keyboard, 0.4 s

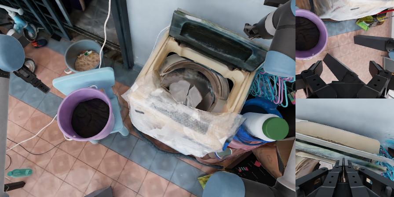R 395 583 447, 10 91 41, 97 0 -24, 1. L -359 586 244, 40 86 -30, 69 -50 -52, 85. Camera 1666, 0 95 32, 100 0 0

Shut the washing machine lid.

R> d36 f13 w35 i1 e2 x1
